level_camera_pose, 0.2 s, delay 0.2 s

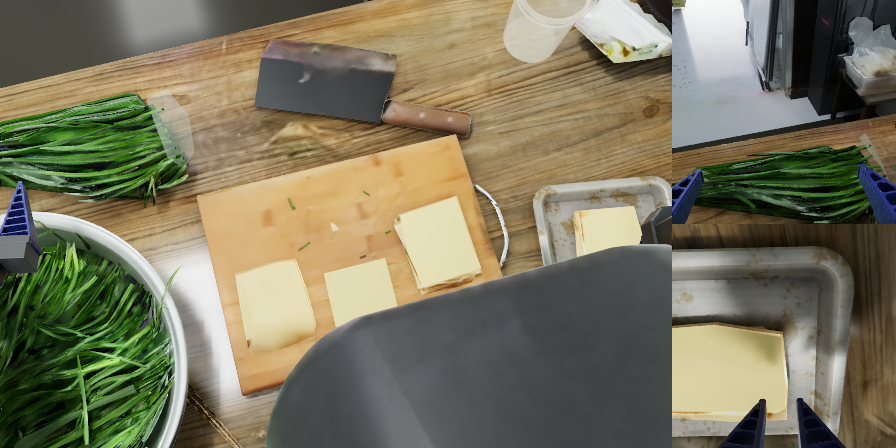R 362 842 154, 1 100 0, 10 0 -100, 21. L -366 671 213, -1 29 96, 100 -4 3, 103. Camera 900, 0 97 26, 100 0 0
R590710289501600500510500400021 L408668303499529596600496503103

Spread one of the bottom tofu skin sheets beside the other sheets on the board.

R588709289500600500511500401021
